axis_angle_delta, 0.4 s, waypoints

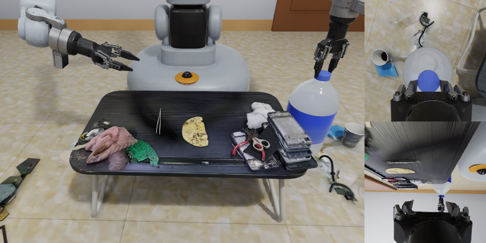R 390 -161 405, 8 95 -31, -100 9 0, 74. L 316 457 342, -2 2 -100, 31 -95 -2, 48. Camera 1103 11 716, -80 -3 -59, -3 100 -1

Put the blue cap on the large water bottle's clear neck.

right position: 0.0 0.0 0.0; gripper: 7.5
left position: 0.0 -0.1 -0.2; gripper: 4.4
